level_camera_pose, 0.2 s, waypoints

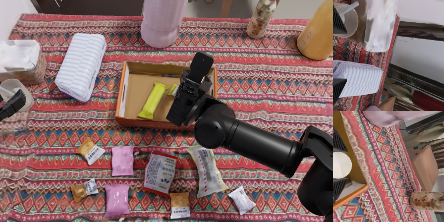R 110 780 482, 21 65 73, 91 15 -39, 41. L -421 696 367, 15 47 87, 96 -28 -2, 70. Camera 877, 1 91 42, 100 -1 0
R528695370521565573591515461041 L395674342515547587596472498070

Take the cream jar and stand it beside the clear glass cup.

R526692368509558581594521474000 L400667342526546585592460493070
